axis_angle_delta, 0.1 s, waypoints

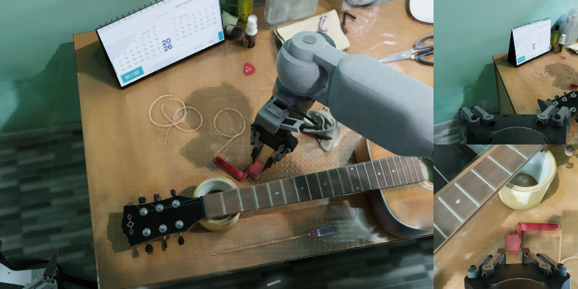R 437 -91 14, -27 26 -93, 70 72 0, 22. L 303 317 229, 78 -24 -57, -29 -96 0, 90. Camera 138 47 1092, 31 -5 -95, -16 -99 0

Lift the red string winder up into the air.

right position: 0.1 0.1 0.2; rotation: 0.73 -0.11 -0.68 0.4; gripper: 0.0
